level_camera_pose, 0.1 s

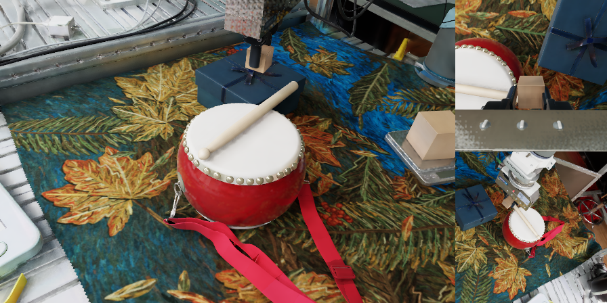R 66 269 509, 0 100 0, 47 0 88, 30. Camera 445, 4 67 74, 100 -6 0
R517567377500600500547500588030

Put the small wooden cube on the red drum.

R514568347500600500546500589018
